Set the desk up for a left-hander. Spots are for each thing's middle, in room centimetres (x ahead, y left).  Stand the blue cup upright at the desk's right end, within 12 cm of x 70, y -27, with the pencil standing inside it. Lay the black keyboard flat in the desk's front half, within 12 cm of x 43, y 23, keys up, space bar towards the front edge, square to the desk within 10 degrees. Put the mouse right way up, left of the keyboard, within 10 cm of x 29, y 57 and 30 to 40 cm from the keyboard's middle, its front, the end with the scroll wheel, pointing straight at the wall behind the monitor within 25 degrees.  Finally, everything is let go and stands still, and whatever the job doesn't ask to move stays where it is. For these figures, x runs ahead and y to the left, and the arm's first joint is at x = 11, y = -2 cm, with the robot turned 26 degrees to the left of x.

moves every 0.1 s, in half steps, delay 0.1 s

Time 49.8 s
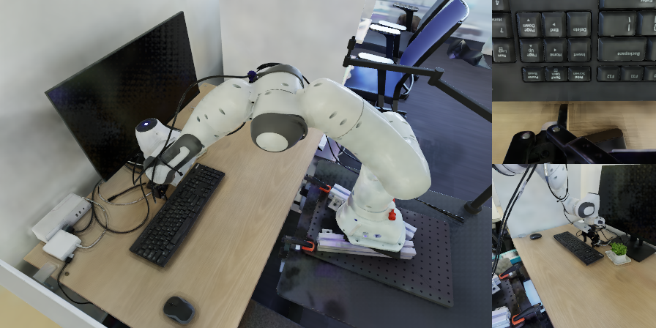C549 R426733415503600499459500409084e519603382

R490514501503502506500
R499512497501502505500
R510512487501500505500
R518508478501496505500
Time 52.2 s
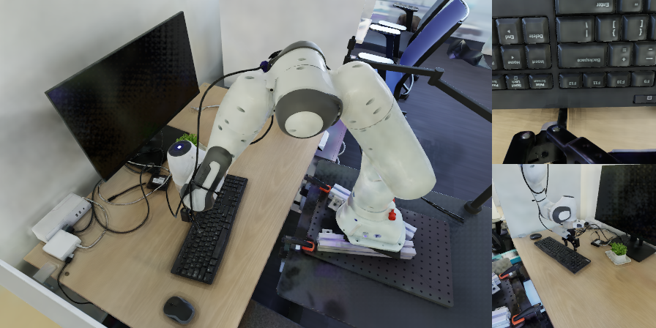C549 R455734392500600500472500404084e529583372

R582498518502514501500
R582498518502516501500
R563500516502512501500
R558500516500512500500
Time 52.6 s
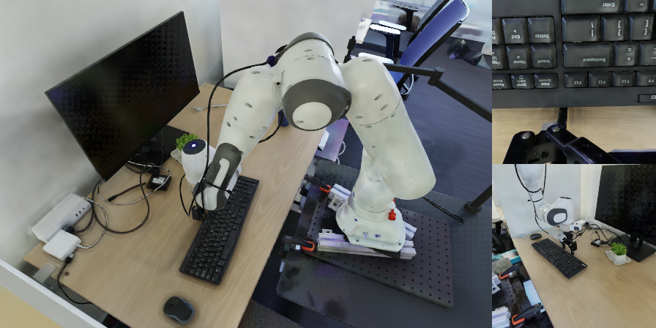C549 R465734393500600500467500406084e532579373

R551500516502512501500
R546498516502514501500
R539500513502512501500
R534500513502512501500
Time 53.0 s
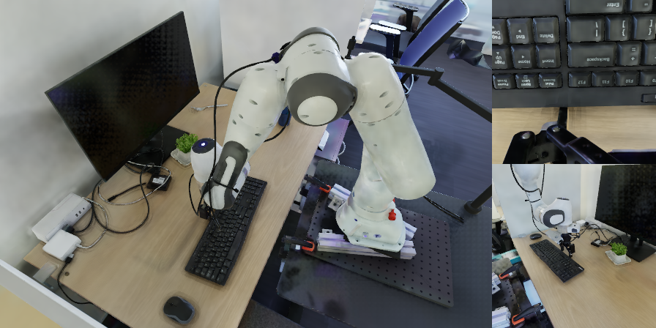C549 R471734394501600500464500407084e534577373

R529500515502512501500
R529500515502512501500
R527500514502512501500
R527500514502512501500
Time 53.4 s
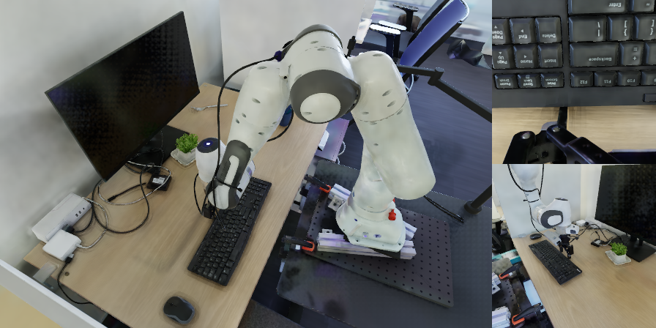C549 R474734394501600500461500408084e535576374

R527500514502510501500
R521502515502510501500
R515502514502508501500
R509502512502506501500
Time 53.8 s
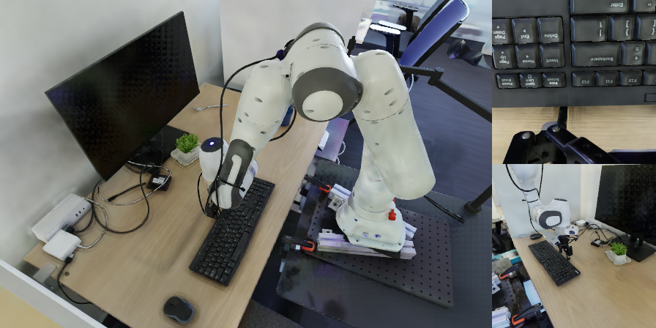C549 R476734395501600500459500409084e536575374

R507502511501506503500
R507502511501506503500
R506502510501506503500
R504502509
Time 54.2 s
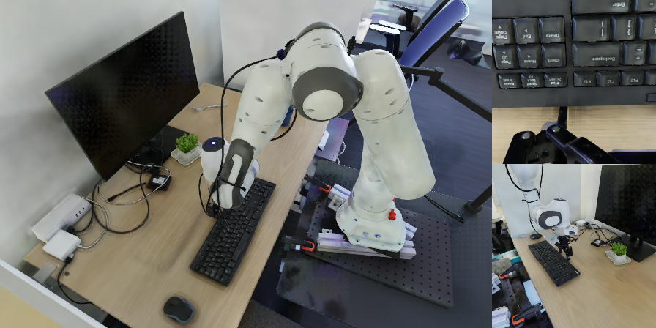C549 R477734395500600500458500409084e536575374

R501502505
hold
hold
R497500498
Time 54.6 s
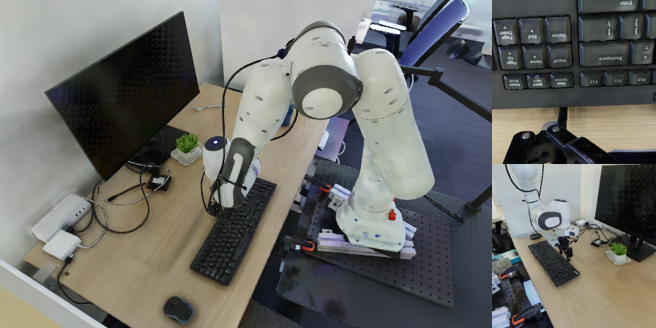C549 R478734396500600500457500410084e537574375

R497500498
R491478499
R485456502
R484412504
R485374505
R490356501
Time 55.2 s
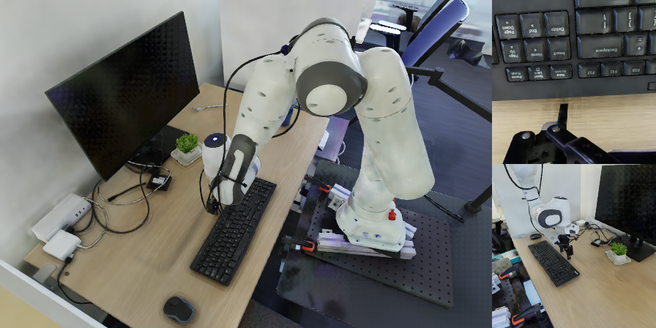C549 R476728397499600500456499410084e541570374

R498350496
R504378493
R509406493
R508444498
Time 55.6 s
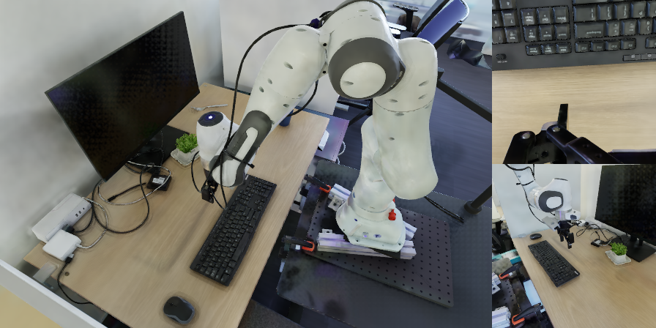C549 R475709397498600499456498410084e553562374

R506470501503498495500
R503486502503498495500
R499492502503496495500
R496492502503496495500
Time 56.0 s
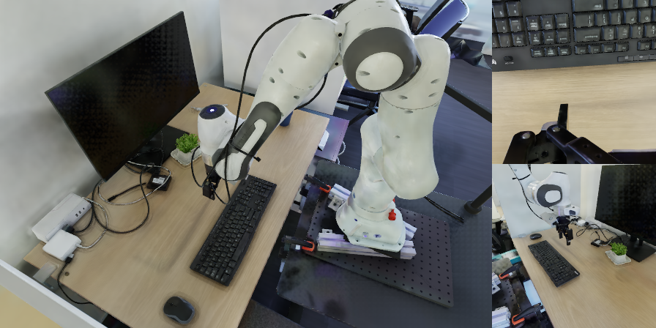C549 R476707396498600499455498411084e557559374

R495490504503496495500
R492490505
R489490503
R489494503
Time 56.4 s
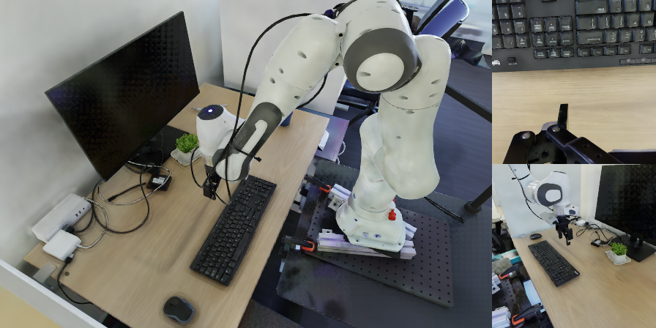C549 R476706397500600500457500410084e557559374

R495498501
hold
hold
hold
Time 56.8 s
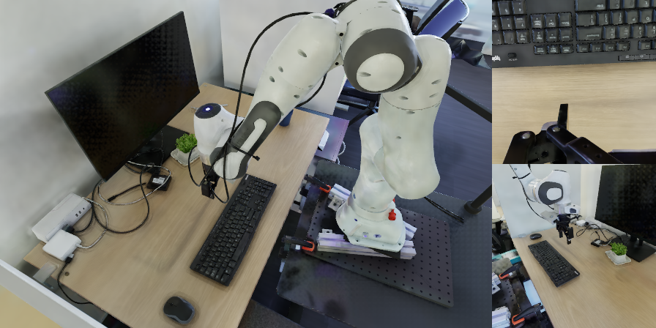C549 R476705397500600500457500410084e557559373

hold
hold
hold
hold
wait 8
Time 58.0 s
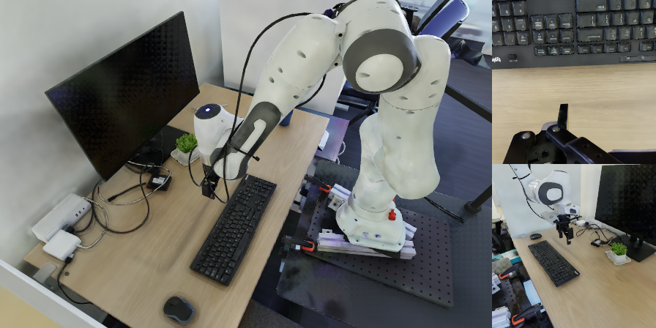C549 R476705397501600500457500410084e557559373

hold
hold
hold
hold
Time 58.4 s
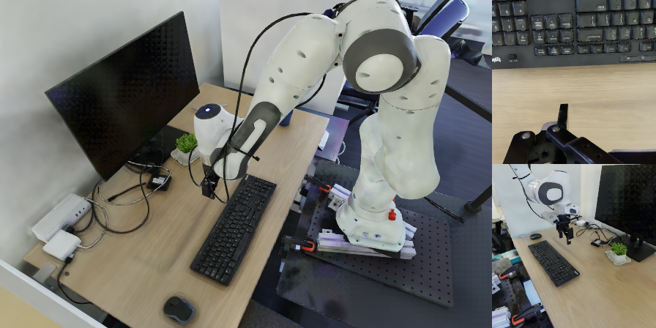C549 R476705397501600500457500410084e557559373

hold
hold
hold
hold
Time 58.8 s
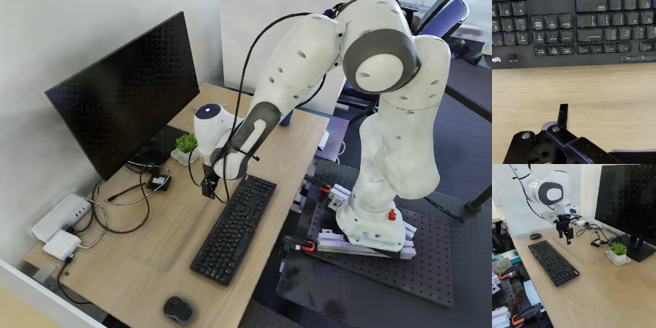C549 R476705397501600500457500410084e557559373

done
